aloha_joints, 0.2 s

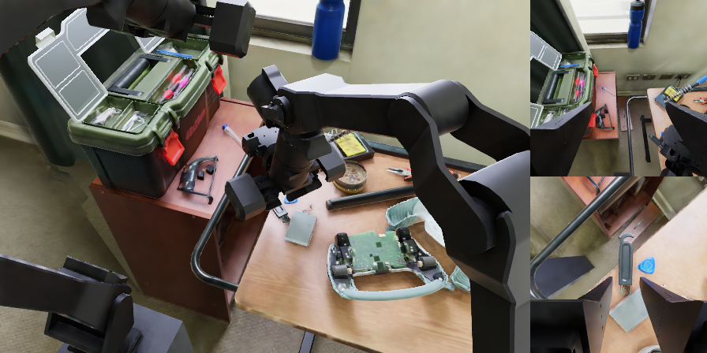R joints 47 118 86 -45 -1 -2, 297 90 35, 14 17 -97, 76 -65 0, 32. L joints 0 70 74 -45 0 1, 349 228 283, 76 -1 -65, -2 -100 0, 86. Camera -108 -30 554, 64 23 -74, 34 -94 0
[-0.006, 1.214, 1.287, -0.785, 0.005, 0.013, 1.00, 0.815, 2.063, 1.506, -0.789, -0.010, -0.038, 0.37]

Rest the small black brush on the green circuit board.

[-0.006, 1.214, 1.287, -0.785, 0.005, 0.013, 1.00, 0.811, 2.084, 1.486, -0.748, -0.010, -0.034, 0.39]
